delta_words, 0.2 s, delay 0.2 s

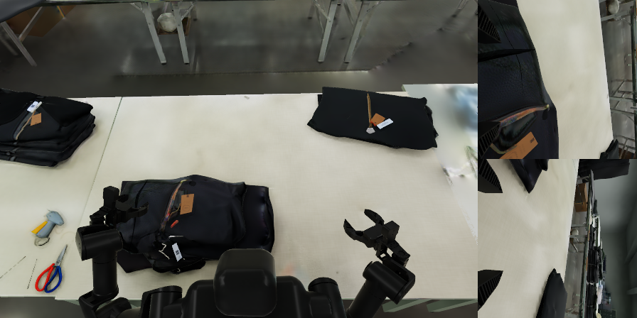R 424 1083 479, -41 27 87, 91 2 42, 94. L -449 1090 557, 32 59 74, 93 -3 -37, 94. Camera 1277, -2 82 57, 100 3 0

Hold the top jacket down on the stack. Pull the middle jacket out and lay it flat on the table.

R left 26 up 3 away 9 cw 1 tipleft 1 close 13 L left 12 down 7 near 1 tipnear 1 ccw 1 tipright 2 close 15
